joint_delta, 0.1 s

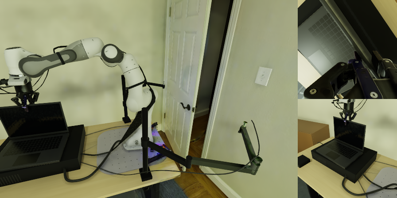R joints 128 27 53 -89 -23 110 -137, 107 673 317, 0 10 -100, 79 -61 -6, 22. Camera -830 206 740, 87 -26 -43, -28 -96 0

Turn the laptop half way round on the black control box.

R506483501513501486516478
